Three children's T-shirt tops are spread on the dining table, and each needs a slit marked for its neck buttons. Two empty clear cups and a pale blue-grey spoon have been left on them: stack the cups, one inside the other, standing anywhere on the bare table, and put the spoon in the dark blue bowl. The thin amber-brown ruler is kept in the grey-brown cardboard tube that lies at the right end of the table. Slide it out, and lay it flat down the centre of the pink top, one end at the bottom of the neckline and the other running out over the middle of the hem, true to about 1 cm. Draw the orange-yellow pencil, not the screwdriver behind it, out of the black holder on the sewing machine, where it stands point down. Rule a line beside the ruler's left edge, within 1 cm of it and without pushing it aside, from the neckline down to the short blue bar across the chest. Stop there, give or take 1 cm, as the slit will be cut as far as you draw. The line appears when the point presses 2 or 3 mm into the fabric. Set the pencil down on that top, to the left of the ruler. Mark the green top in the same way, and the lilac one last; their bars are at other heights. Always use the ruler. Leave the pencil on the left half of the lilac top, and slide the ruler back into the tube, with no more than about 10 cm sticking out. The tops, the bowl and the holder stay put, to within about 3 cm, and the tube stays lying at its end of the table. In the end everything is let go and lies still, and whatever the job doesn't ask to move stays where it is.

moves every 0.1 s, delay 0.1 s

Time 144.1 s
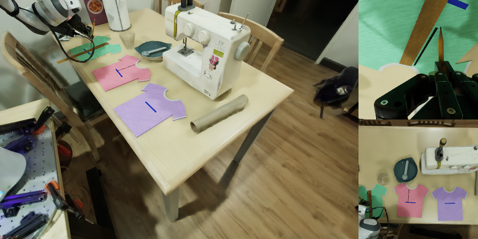C552 R370626502522586546409501542006e359515373

R488497480
R488497481
R487497481
R488497482
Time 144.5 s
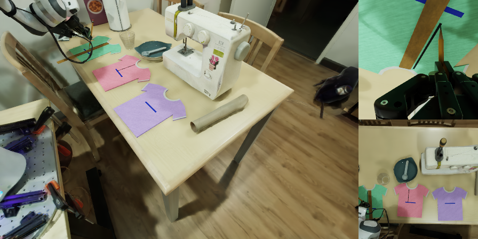C552 R369626500522586546409501542006e357513372

R489498483
R491498485
R493497487
R494497488
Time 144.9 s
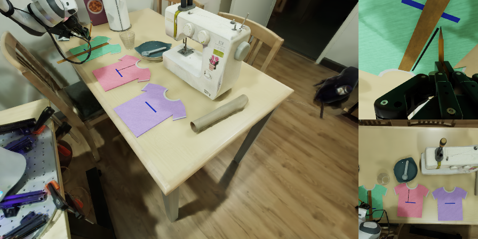C552 R367626499522586546409501542006e356512371

R494497488
R494497489
R496497493
R499497496
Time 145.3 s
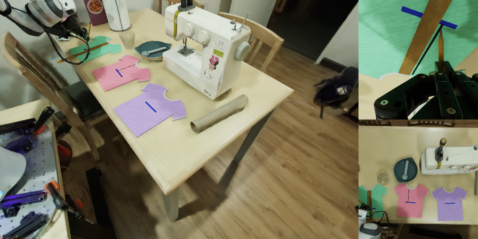C552 R366626497521587545410500543006e356510371

hold
hold
R501499503
R501499503
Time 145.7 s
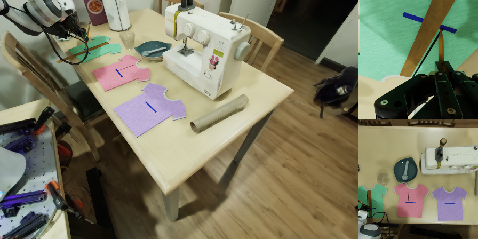C552 R366625495521587544410500543006e356509370

R501499503
R501499503
R501499503
R501499503
R501499503
R501499503
R501500503
R500500503
R500500503
R500500503
R500500503
R500500502
R500501502
R500502501
R500502501
R500502501
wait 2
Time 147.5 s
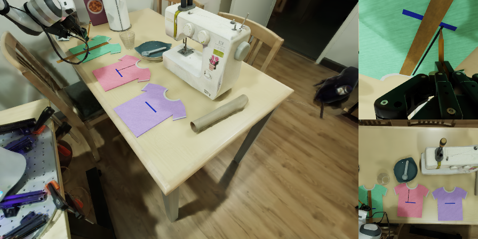C552 R366625496521587545410500543006e356509370

hold
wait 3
R500495500
R501489501
R502479503496494496494
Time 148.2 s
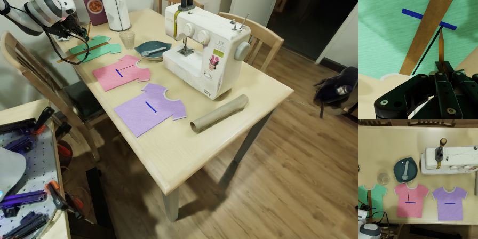C552 R366625497521587545410500543006e356509370

R503471503492487492494
R497472506488482490494
R492476508487479489494
R492484505486471487494
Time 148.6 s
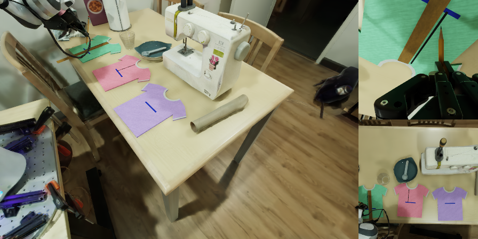C552 R366620499523588542406509532006e358509370

R493492502487464484494
R497497499485454480494
R499500497484446477494
R499501497483441475494
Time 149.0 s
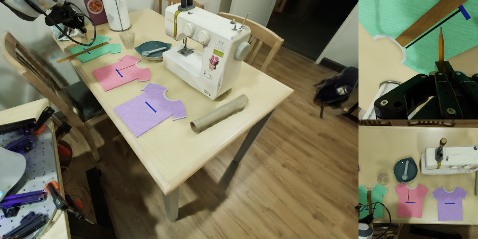C552 R365616501523589539404528492006e362509371

R498500498483439474494
R497500498483438473494
R496500498483437473494
R495501498482437473494
